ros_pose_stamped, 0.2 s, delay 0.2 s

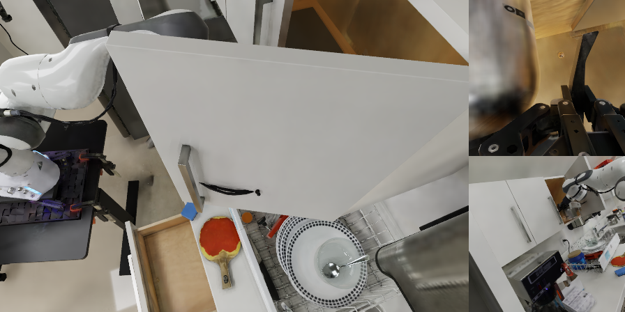R 917 -80 621, 87 35 -35, -27 93 24, 17. Camera 706 -511 1120, 4 45 -89, 100 -8 0
pose: {position: {x: 0.9175, y: -0.0796, z: 0.6207}, orientation: {x: -0.049, y: 0.821, z: 0.179, w: 0.540}}
gripper: {position: 0.0171}

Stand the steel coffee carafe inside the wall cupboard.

pose: {position: {x: 0.9251, y: -0.0772, z: 0.6016}, orientation: {x: -0.047, y: 0.826, z: 0.168, w: 0.536}}
gripper: {position: 0.0004}
